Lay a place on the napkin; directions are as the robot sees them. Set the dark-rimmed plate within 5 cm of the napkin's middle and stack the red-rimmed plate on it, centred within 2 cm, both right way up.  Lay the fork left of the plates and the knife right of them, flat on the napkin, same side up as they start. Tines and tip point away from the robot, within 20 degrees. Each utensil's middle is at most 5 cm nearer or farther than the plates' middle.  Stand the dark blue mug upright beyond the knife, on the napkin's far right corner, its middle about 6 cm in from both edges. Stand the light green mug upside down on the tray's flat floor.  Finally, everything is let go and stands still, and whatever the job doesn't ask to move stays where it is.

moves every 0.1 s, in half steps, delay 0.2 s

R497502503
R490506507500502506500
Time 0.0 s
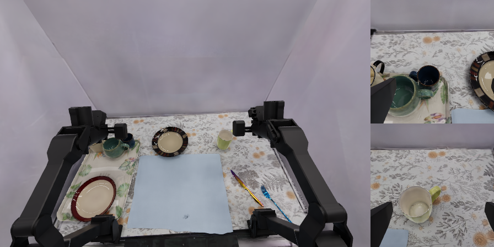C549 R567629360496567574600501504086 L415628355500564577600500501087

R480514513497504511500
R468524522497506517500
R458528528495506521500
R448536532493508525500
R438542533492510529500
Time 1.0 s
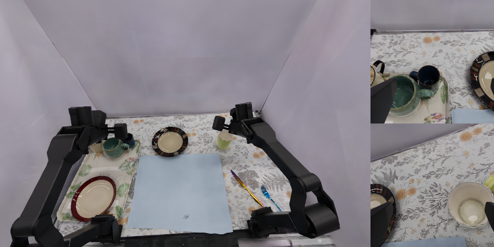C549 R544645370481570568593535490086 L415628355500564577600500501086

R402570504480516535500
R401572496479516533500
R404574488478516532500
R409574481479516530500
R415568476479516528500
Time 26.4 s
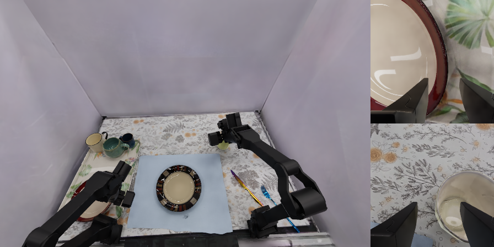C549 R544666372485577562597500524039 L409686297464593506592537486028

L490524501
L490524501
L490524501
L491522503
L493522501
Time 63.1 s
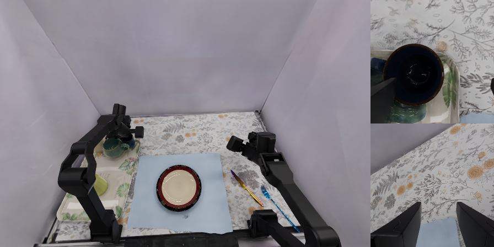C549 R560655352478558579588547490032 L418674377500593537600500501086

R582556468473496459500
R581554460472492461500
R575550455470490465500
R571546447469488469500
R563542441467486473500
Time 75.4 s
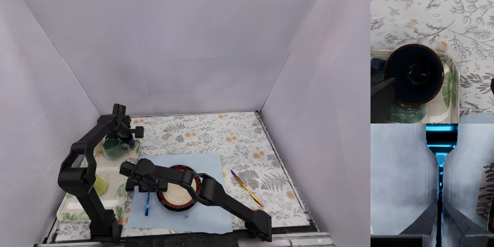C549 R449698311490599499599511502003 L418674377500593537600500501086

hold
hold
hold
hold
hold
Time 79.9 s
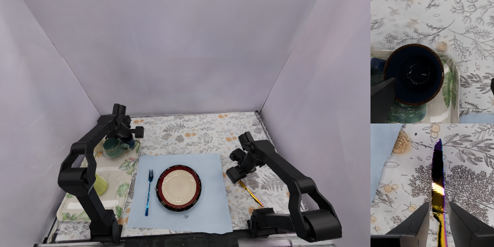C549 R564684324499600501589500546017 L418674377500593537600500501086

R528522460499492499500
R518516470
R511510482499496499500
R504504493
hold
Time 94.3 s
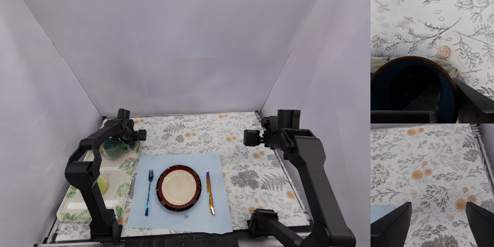C549 R577632345506574567600500491050 L418685380500593537600500501008

L501474501
L503468503
L503478503
L503478503503500500494
L501474501501500499494
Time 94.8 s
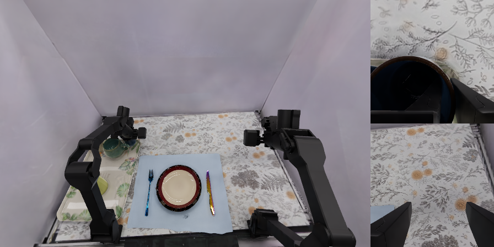C549 R577632345506574567600500491050 L418681381500593537600500501006

L501478501500500500494
L501482501
L501482501
L501484501
L499492501
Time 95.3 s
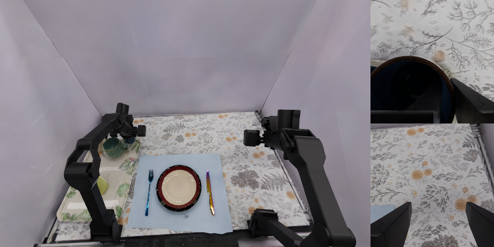C549 R577632345506574567600500491050 L419676381500593537600499500006

hold
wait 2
L511498503500504500494
L548498510500512500494
L594498516501524499494
L641498516503534500494
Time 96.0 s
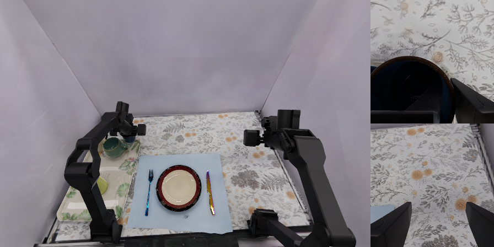C549 R577632345506574567600500491050 L421675382501593537600499499006

L679496508501544501494
L714498492500552500494
L735498467500556500494
L743502438500556500494
L742504411500558500494
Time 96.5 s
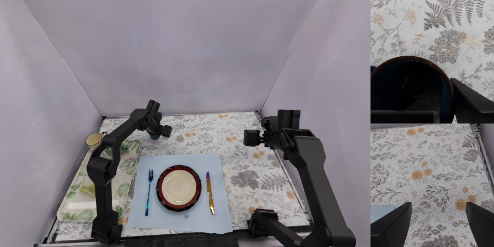C549 R577632345506574567600500491050 L462675383514593535593500465006

L728506389500558500494
L705508374500554500494
L674506370500548500494
L636506379500540500494
L595504403500530500494
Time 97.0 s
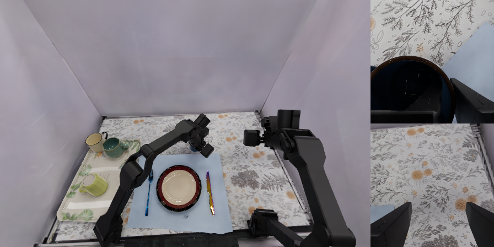C549 R577632345506574567600500491050 L519677357529593524566499424006

L554504441500516500494
L521502478
hold
L497498503
hold
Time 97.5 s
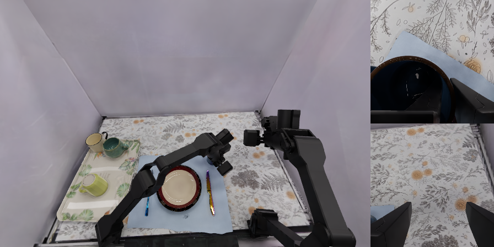C549 R577632345506574567600500491050 L536678340533593518550499414006

hold
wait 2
L500508500
L501516501
L500522500
L500526500
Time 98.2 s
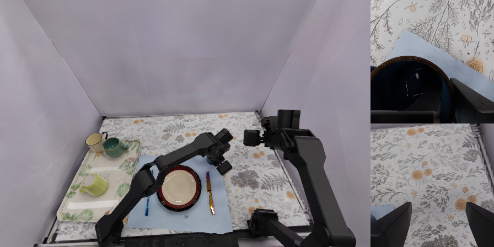C549 R577632345506574567600500491050 L536679340532593518551499414006

L500524500
L501518501
L501510501
L500510500
L500508500500500500522
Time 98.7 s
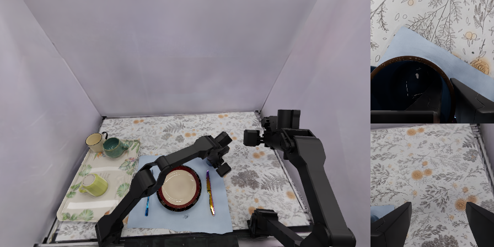C549 R577632345506574567600500491050 L536684340532593518551499414006

L501502499500500500522
L500500500500500500519
hold
L499504499
hold
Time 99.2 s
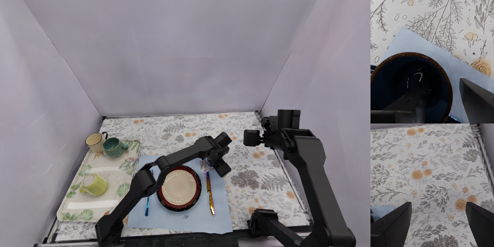C549 R577632345506574567600500491050 L536684340533593519551499414028

hold
L496494498
L494486497
L490482495
L492476494
L490476495
L490474493
L490476493500500500532
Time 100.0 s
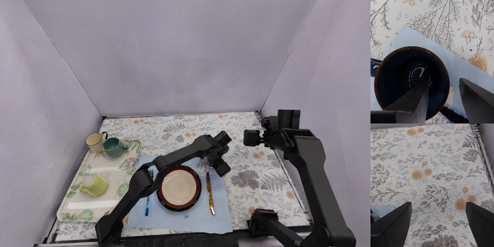C549 R577632345506574567600500491050 L534681339533593518551499414028

L490476495500500500532
L490480495500500500519
L493478496
L497488497
L499494499
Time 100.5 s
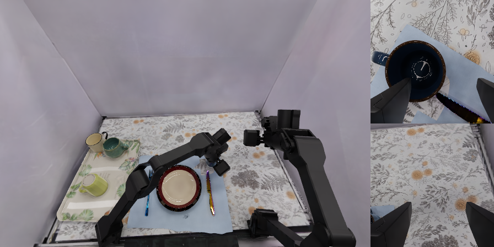C549 R577632345506574567600500491050 L532675338533593519551499414060

hold
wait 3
L491494505500498500500
L467476520501492499500
L435452536503484494500
L405434545504478493500
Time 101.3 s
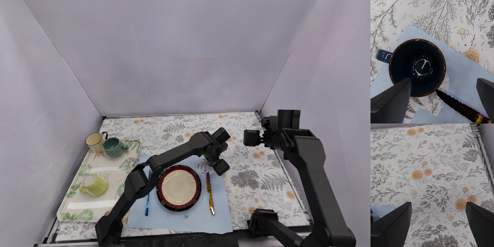C549 R577632345506574567600500491050 L531673338533592519552499414060

L379426547506474492500
L363422540507470490500
L352430531507468493500
L354438516507468493500
L365448502509470492500
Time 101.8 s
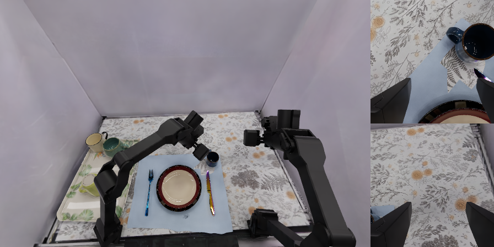C549 R577632345506574567600500491050 L503655349534589531569500427060

L386464494507474493500
L414476493504482496500
L446488492503490497500
L479496495
hold
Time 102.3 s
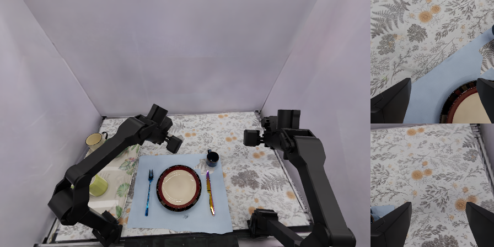C549 R577632345506574567600500491050 L476644350530585543582499443060

hold
hold
hold
hold
hold
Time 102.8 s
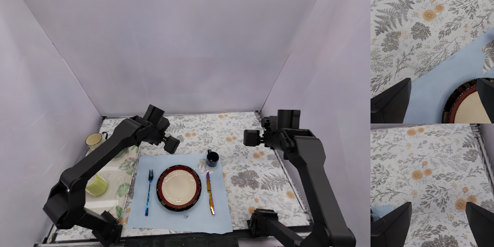C549 R577632345506574567600500491050 L473644349530585544583499445060

hold
hold
hold
hold
hold
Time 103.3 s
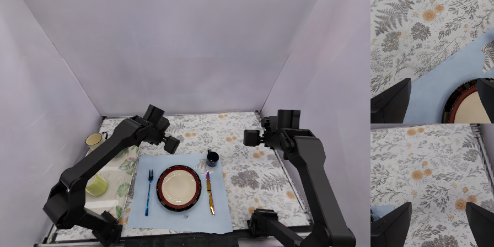C549 R577632345506574567600500491050 L473644349530585544583499445060

hold
hold
hold
hold
hold
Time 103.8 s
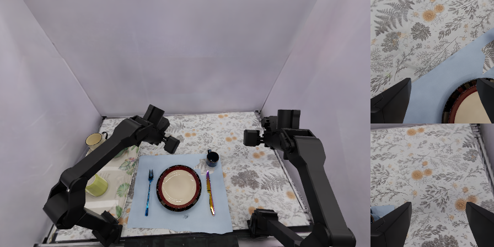C549 R577632345506574567600500491050 L473644349530585544583499445060

done
